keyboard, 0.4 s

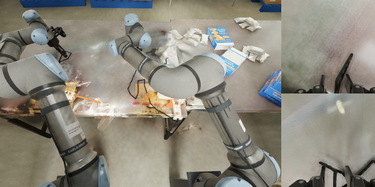R -48 736 764, 0 99 14, 100 0 0, 35. L -557 731 769, 9 99 10, 76 0 -65, 35. Camera 1423, 1 86 51, 100 -1 0

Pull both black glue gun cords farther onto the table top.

R> r7 s1 L> r6 s1
